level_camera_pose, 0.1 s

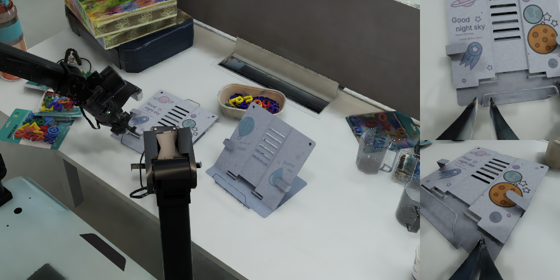R -103 1042 1003, -3 53 85, 100 1 4, 0. L -218 1006 1079, 34 87 36, 74 -1 -67, 17. Camera 1054, 0 70 72, 100 -1 0
R474761501497553585600501504000 L446752520534587536574499433017

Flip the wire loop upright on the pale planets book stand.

R475763499497556583600500503000 L447748518529594517573489433018
